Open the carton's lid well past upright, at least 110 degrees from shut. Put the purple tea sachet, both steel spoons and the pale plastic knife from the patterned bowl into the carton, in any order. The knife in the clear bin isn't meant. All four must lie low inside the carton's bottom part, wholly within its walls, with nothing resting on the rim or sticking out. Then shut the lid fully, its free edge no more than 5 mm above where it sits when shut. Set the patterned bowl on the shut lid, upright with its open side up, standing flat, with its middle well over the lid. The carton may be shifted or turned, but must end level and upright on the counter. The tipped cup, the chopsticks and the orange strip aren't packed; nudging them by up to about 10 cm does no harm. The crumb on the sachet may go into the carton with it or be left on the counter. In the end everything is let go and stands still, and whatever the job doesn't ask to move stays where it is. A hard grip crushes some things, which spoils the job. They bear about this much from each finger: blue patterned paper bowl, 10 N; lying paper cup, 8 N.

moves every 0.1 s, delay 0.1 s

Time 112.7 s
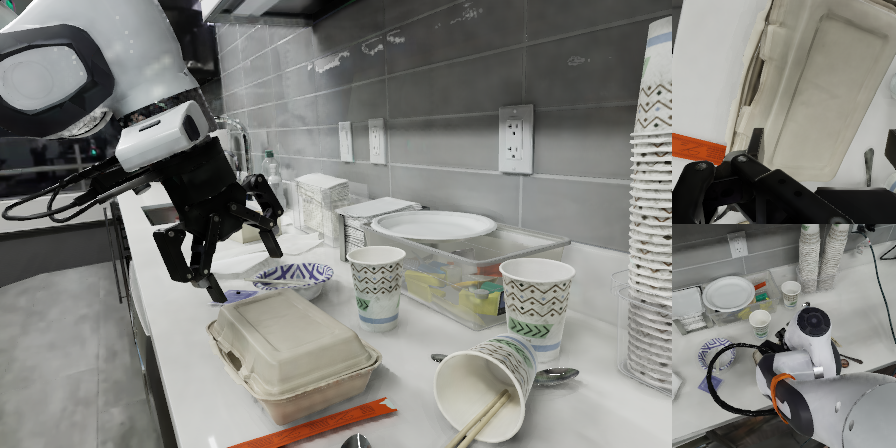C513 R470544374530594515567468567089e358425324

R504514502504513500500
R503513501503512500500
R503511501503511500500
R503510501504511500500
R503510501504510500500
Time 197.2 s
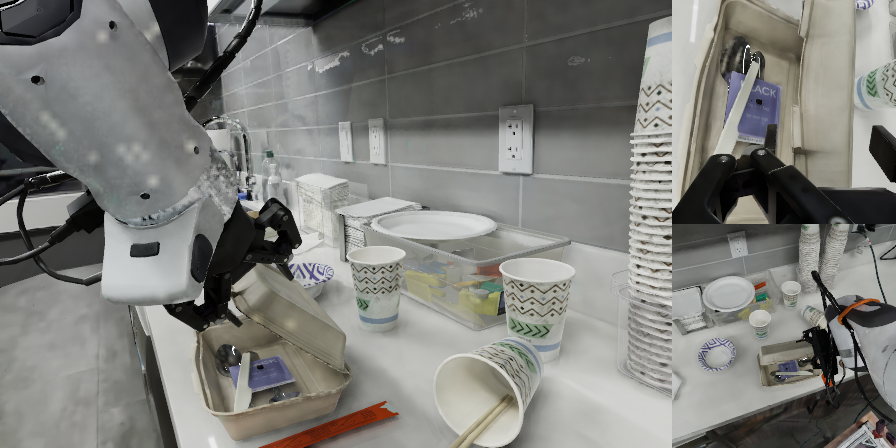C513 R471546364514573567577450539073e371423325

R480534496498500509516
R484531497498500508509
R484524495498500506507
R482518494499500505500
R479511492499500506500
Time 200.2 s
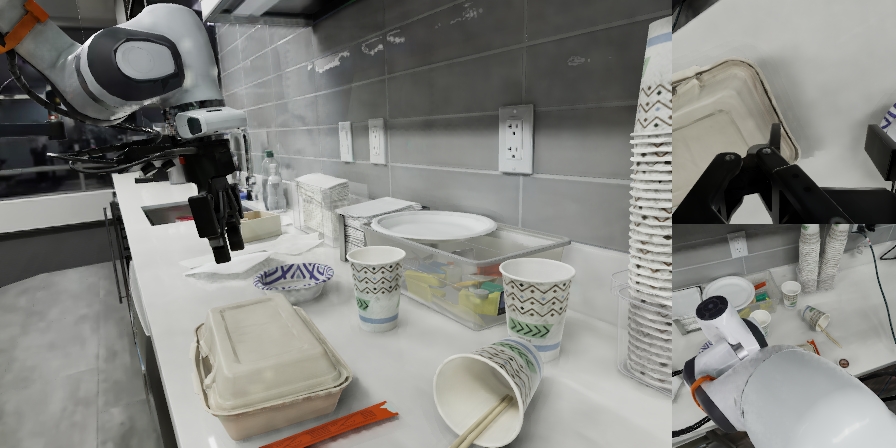C513 R455544412516599494505506600065e371424341

R495510533487488502492
R495509535486487502492
R496509529488489502494
R495510534487488502500
R496511536485487502500
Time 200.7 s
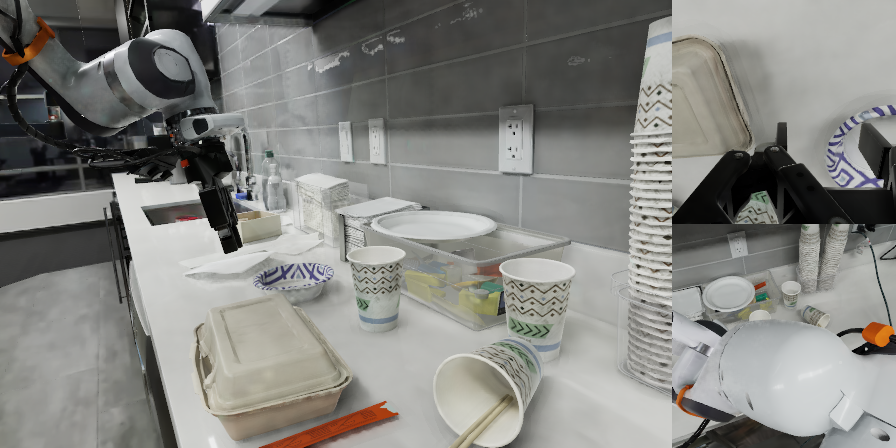C513 R453545426525595482489521597057e386426345

R496511530487490503500
R495516535486489503492
R495520536484486501492
R496518526486489502494
R496522524484488501500
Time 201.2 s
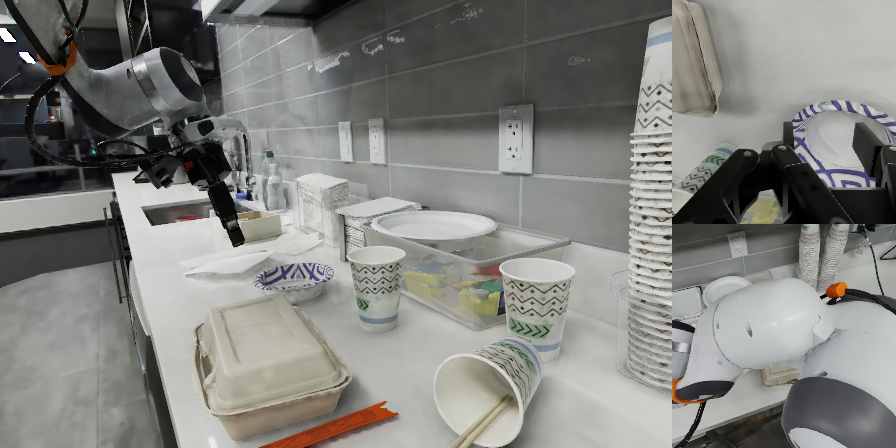C513 R451547440535590474474536590049e405432352

R500522520482487500500
R502523521479484498492
R501526522478482497492
R501527520477482498485
R502527517478483499491
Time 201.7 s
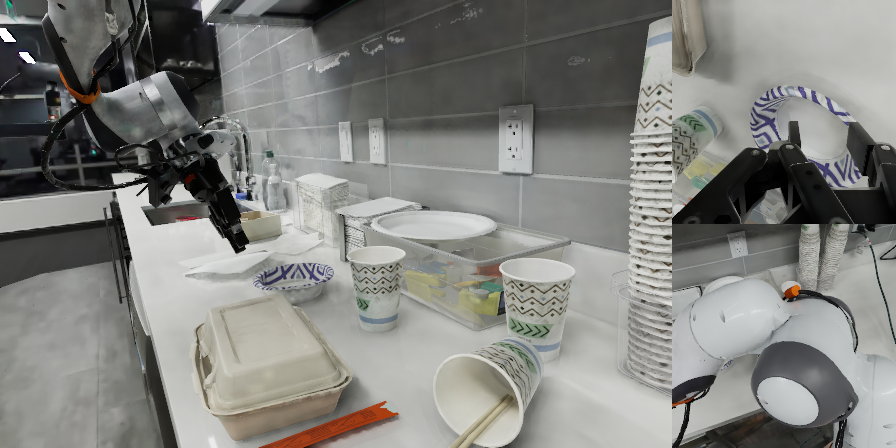C513 R451552450549581467462553576039e415442364

R504524512480485500494
R505518505484490501500
R505515501485492501500
R505512499486493501500
R505511499486492501500
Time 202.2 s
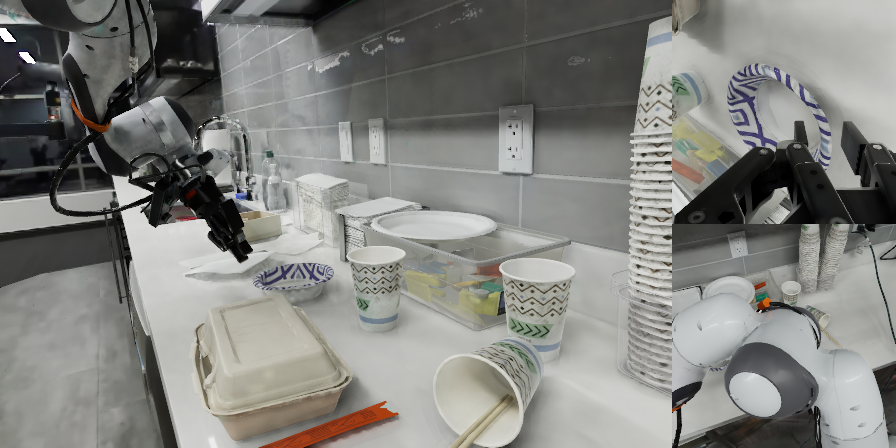C513 R451557456557574465456564564032e417450374

R504512499486492501500
R503512498486493501500
R503513498485493501500
R503512497486494502500
R503511495488496502500
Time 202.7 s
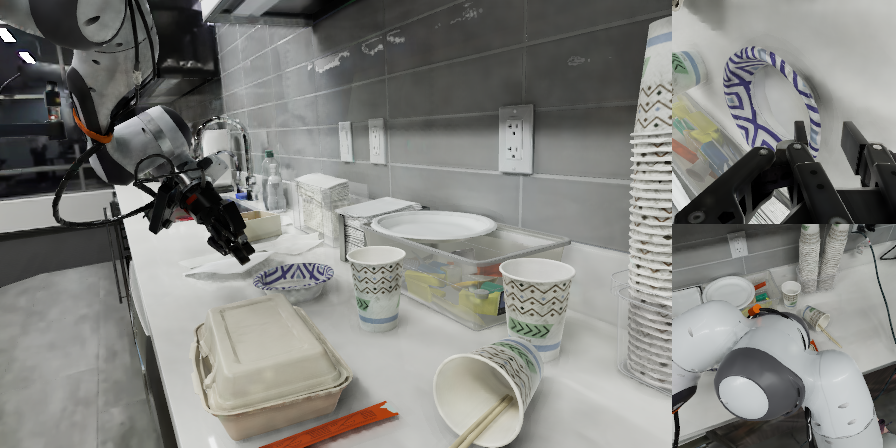C513 R451559459562570464454569556032e416453378

R504509492490497503500
R504507490490498503500
R504506489490498503500
R504506489491499503500
R502506492492499503500
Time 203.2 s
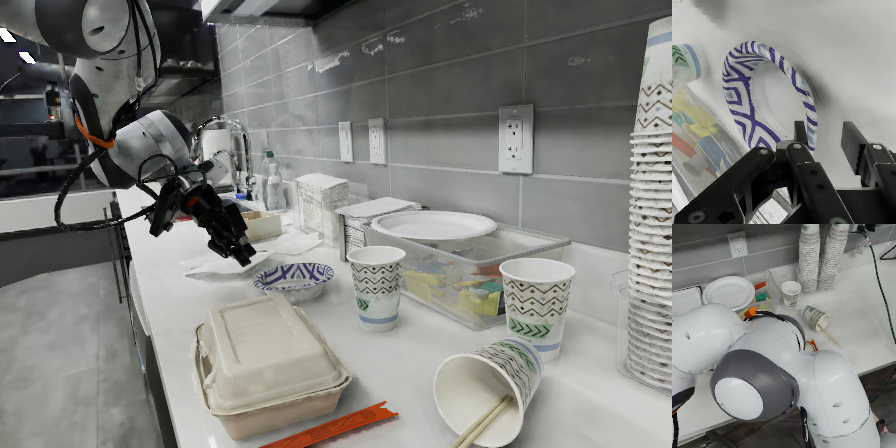C513 R452559459562569462453571552032e416455379

R500505494495499503500
R498503497497500502500
R497501498
R497499499
R497499499
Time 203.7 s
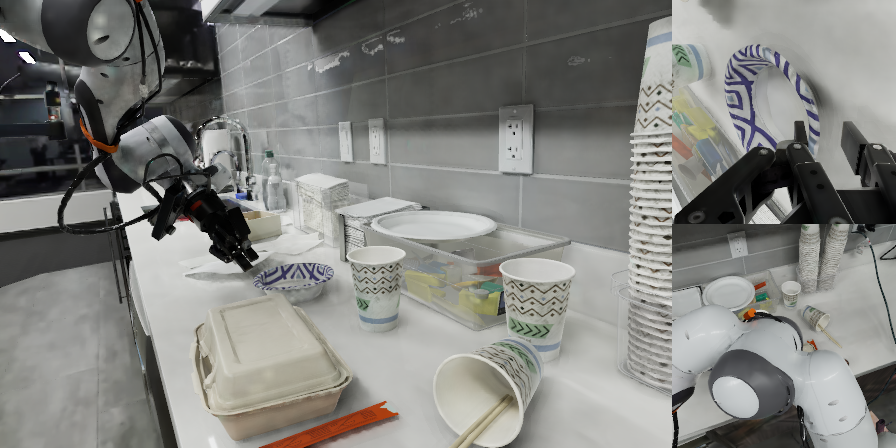C513 R452561458561568460451573548032e417456381

R498499499
hold
hold
hold
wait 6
R504502498496494498490
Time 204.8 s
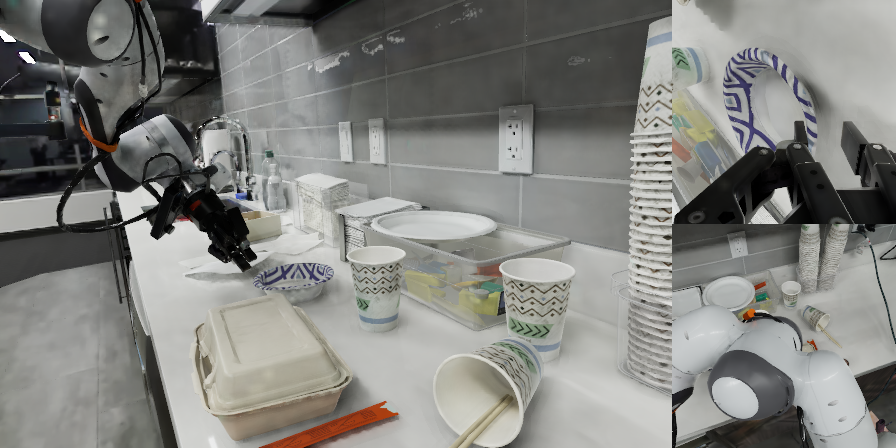C513 R452561458561568459451573548032e416456381

R508506496491489496490
R511510495487484494492
R514512495486481492500
R515515494489485493500
R515516494493490495500
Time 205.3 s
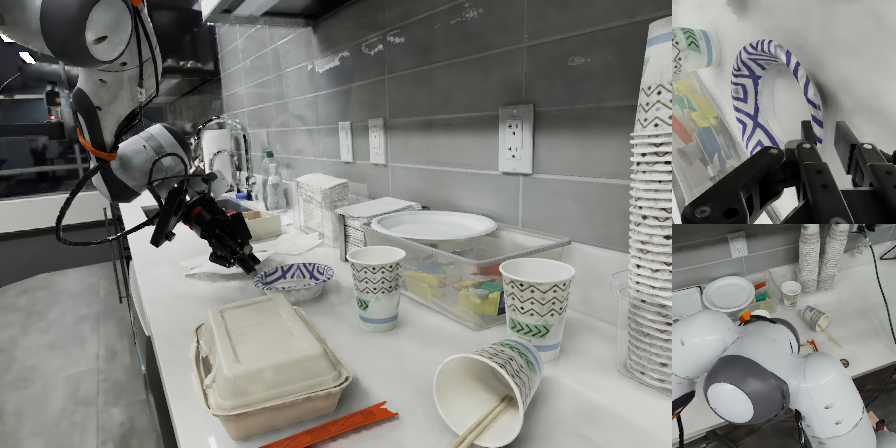C513 R454564455569561460449580532022e416457382

R515515495496494497500
R514514498498495498500
R511512500499495499500
R509513501500495500500
R508514502501495500500
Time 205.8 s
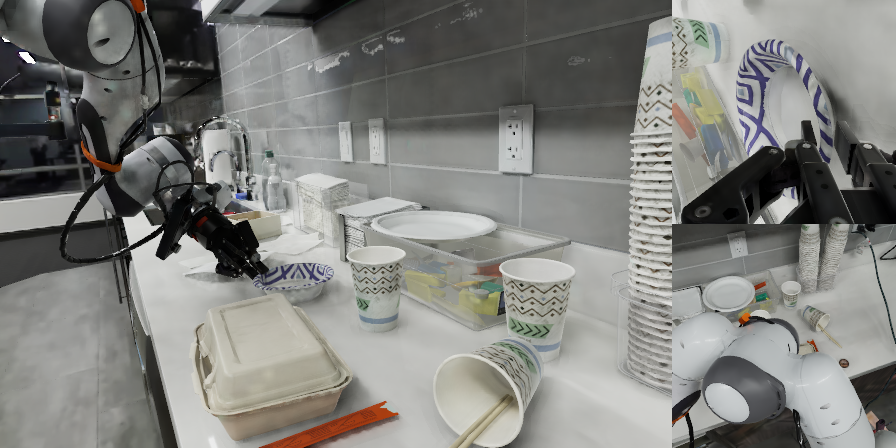C513 R458566453571557458450582528022e416458383

R509515502501495500500
R509515501501495500500
R507514502501496500500
R505513503501496501500
R503511504501496501492
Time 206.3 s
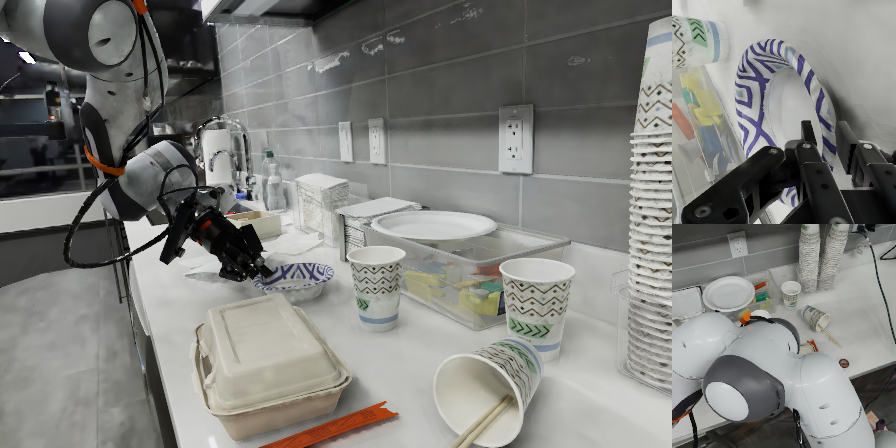C513 R460568452571557459450582528022e417459383

R502510505501496500492
R502510505501496500494
R502510505501496500500
R502509504501496501500
R501507502
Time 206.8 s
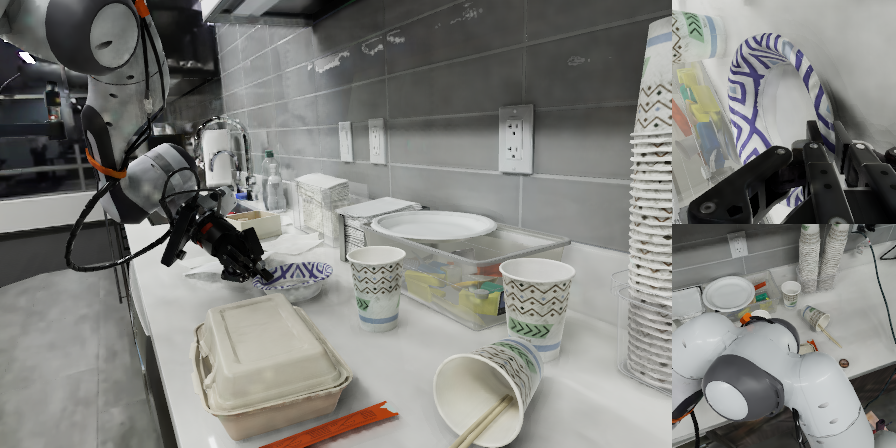C513 R461570453572557461450582527014e417459383

R500503500
hold
R498498500
R499498501
hold
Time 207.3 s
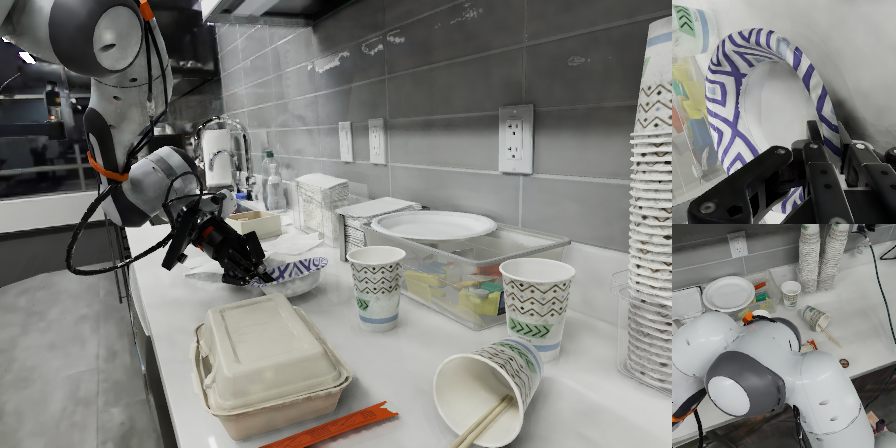C513 R461571453572558462448581526014e418460382

hold
hold
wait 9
R500495499499501498500
R500491499498501496500
R500474499498501496500
